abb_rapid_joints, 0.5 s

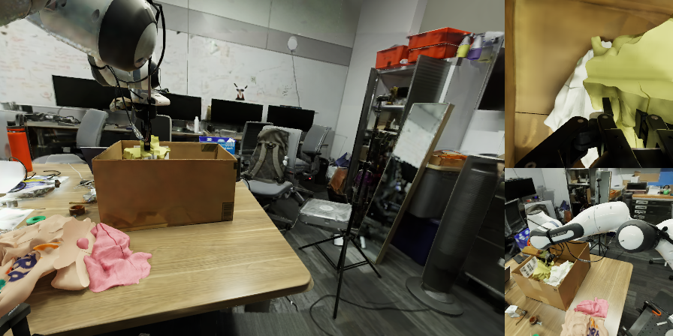R joints 1 53 31 -61 -26 114 83, 754 260 273, 9 7 -99, 81 57 11, 19. Camera 3 -260 450, 96 12 -27, 15 -99 9
MoveAbsJ [0.6,52.5,30.9,-61.0,-25.7,113.6,82.9], vmax, fine, tool0;
g_MoveTo 18.9;

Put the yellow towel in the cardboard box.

MoveAbsJ [3.7,68.1,23.5,-49.0,-26.3,118.6,79.3], vmax, fine, tool0;
g_MoveTo 0.1;
